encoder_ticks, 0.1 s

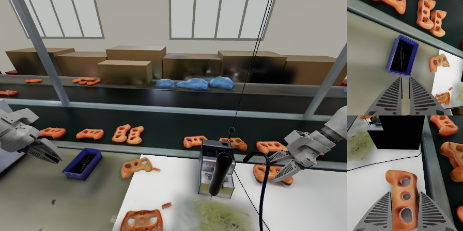R joints 47 -74 -161 -71 46 26 63, 269 -408 33, 1 51 -86, 99 -9 -4, 70. L joints -78 75 168 -73 -92 72 -41, 256 477 139, 10 -41 -91, 12 -90 42, 19. Base. Camera -117 27 579, 84 -1 -54, -1 -100 0
2586,1205,218,1246,2576,2344,2760,70,1160,2896,3958,1223,996,2862,1581,19,0,0,2048

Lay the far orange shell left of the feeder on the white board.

2577,1208,219,1250,2576,2348,2756,52,1160,2896,3958,1223,996,2862,1581,21,0,0,2048
